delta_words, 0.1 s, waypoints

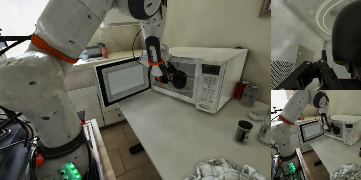R 310 311 848, 83 52 20, -31 14 94, 35. Camera 468, -4 42 91, 100 9 0

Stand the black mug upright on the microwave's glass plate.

R left 8 up 10 near 1 tipright 1 open 1
